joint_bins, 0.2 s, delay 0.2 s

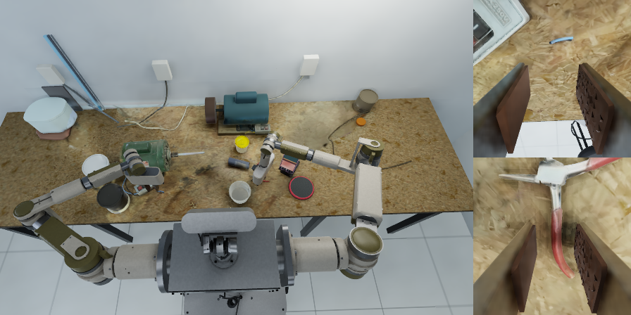R joints -19 68 -83 73 81 5, 436 -165 21, 0 0 -100, 84 -55 0, 28. L joints 13 32 -117 -83 86 -56, 376 368 93, -8 0 -100, -6 -100 0, 34. Camera -100 -39 1272, 47 0 -88, -3 -100 -2

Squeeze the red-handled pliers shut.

127 128 129 127 127 128 84 128 128 128 128 128 128 103
